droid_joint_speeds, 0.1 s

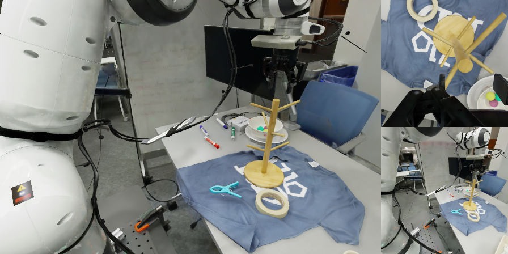R joints 6 27 1 -78 -1 105 2, 692 87 388, 0 0 -100, -9 100 0, 65. Camera 89 -321 637, 44 75 -50, 84 -53 -5

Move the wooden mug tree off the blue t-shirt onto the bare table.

[0.00, 0.01, 0.00, 0.01, 0.00, 0.00, 0.00, 0.27]
